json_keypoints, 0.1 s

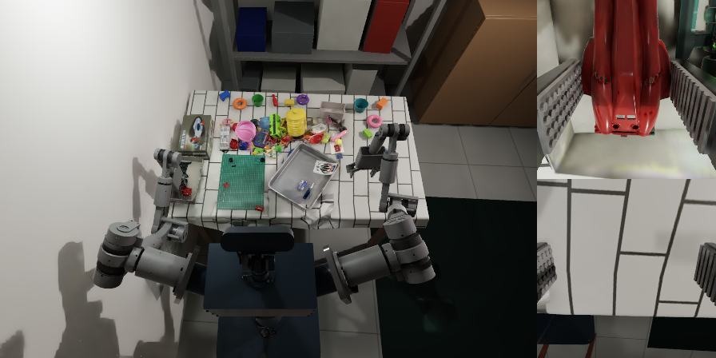R 450 -417 127, -1 0 -100, 2 -100 0, 81. L 431 393 31, 1 -1 -100, 100 -10 1, 53. Camera -200 -37 1321, 47 2 -88, 0 -100 -2
{"right": {"points": [450.4, -416.5, 247.0, 448.5, -366.5, 126.9, 450.8, -467.1, 127.0]}, "left": {"points": [429.9, 394.5, 150.7, 467.6, 389.7, 31.1, 394.6, 396.9, 30.3]}}

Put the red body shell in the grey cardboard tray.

{"right": {"points": [450.6, -416.5, 247.0, 448.8, -366.5, 126.9, 451.1, -467.0, 127.0]}, "left": {"points": [429.8, 397.1, 145.0, 462.2, 393.8, 25.2, 398.8, 400.2, 24.8]}}
